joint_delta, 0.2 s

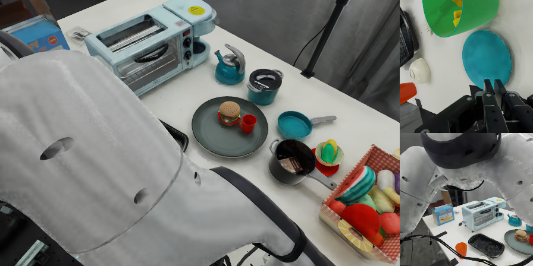R joints -4 39 -46 -120 62 96 106, 392 -233 52, 17 70 -70, -20 -67 -72, 9. Camera 305 -293 688, 41 42 -81, 71 -70 0

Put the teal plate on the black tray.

R479524506532509498491501
